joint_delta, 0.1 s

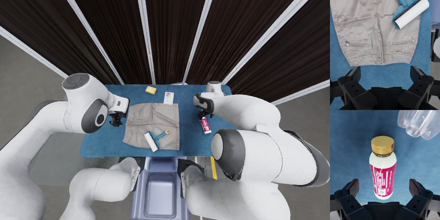R joints 6 22 -11 -122 -10 117 -65, 444 -336 86, -47 -18 -87, 35 -94 1, 85. L joints 1 -41 1 -153 0 111 45, 327 257 319, -1 -1 -100, -100 -2 1, 85. Camera 190 -3 874, 35 3 -94, 11 -99 1

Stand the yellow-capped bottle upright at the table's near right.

R494517498460495558504500
